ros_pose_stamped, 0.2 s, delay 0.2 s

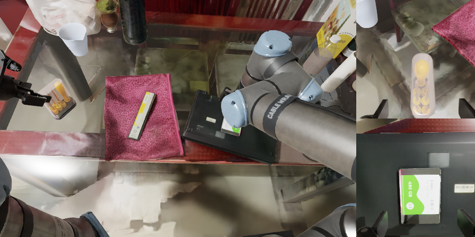R 458 -276 100, 0 -1 -100, 39 92 0, 87. L 552 375 146, 45 -36 -82, -63 -78 -1, 88. Camera 67 14 762, 50 -10 -86, -11 -99 6
right_pose: {position: {x: 0.4578, y: -0.2763, z: 0.0996}, orientation: {x: 0.197, y: 0.980, z: -0.002, w: 0.002}}
right_gripper: {position: 0.0869}
left_pose: {position: {x: 0.5516, y: 0.3750, z: 0.1460}, orientation: {x: 0.898, y: -0.319, z: 0.286, w: 0.096}}
left_gripper: {position: 0.0876}

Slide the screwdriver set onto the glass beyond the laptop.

right_pose: {position: {x: 0.4579, y: -0.2763, z: 0.0998}, orientation: {x: 0.197, y: 0.980, z: -0.002, w: 0.002}}
right_gripper: {position: 0.0876}
left_pose: {position: {x: 0.5580, y: 0.3688, z: 0.1301}, orientation: {x: 0.899, y: -0.319, z: 0.285, w: 0.097}}
left_gripper: {position: 0.0875}
